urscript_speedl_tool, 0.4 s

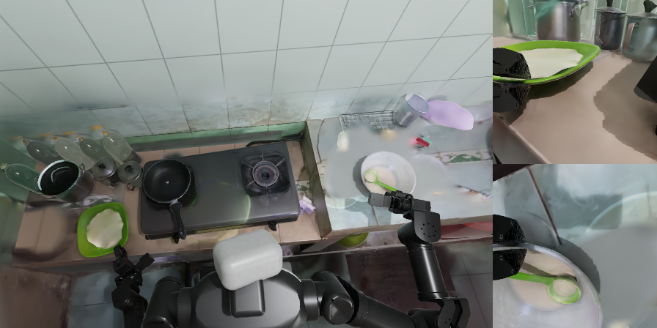R 590 1126 346, 12 91 40, 16 -42 89, 3. L -626 1377 184, -51 46 73, 33 88 -33, 3. Camera 1406, 0 91 41, 100 0 0

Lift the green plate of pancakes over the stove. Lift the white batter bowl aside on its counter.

speedl(in_tool([-0.002, 0.007, -0.017, 0.00, -0.01, 0.01]), a=5) # right
rq_move(255) # right
speedl(in_tool([0.003, -0.018, -0.010, 0.00, 0.00, 0.00]), a=5) # left
rq_move(255) # left
